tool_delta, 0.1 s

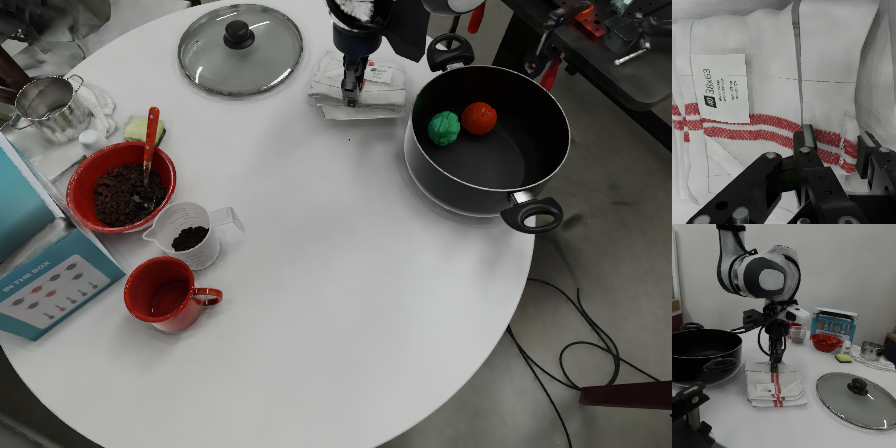R 33 611 564, 0 100 0, -20 0 -98, 30. Camera 661, 0 89 45, 100 0 0

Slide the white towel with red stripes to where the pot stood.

R498503501500500500470
